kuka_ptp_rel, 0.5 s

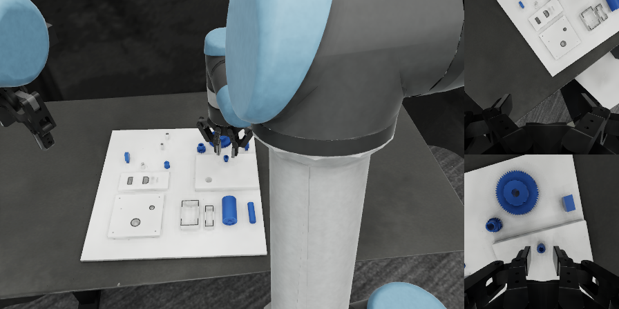R joints -175 -73 117 -135 -90 26, 494 -77 63, 1 0 -100, -36 -93 0, 30. L joints -204 -117 116 -90 -90 17, 331 250 321, 2 0 -100, -66 -75 -1, 85. Camera -130 2 726, 67 -10 -74, -15 -99 0

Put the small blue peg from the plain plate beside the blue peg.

R: PTP_REL {A1 0.01, A2 1.66, A3 0.55, A4 -2.24, A5 0.00, A6 0.02}
R: GRIP(29.6)
